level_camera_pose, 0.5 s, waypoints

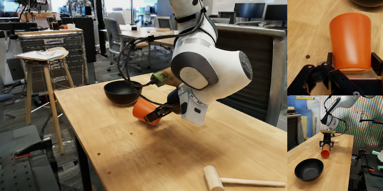R 33 340 599, -57 65 50, 67 0 75, 63. Camera 380, 0 40 92, 100 0 0
R508585400443565550567500575063

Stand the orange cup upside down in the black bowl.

R504557405461589525556501583023
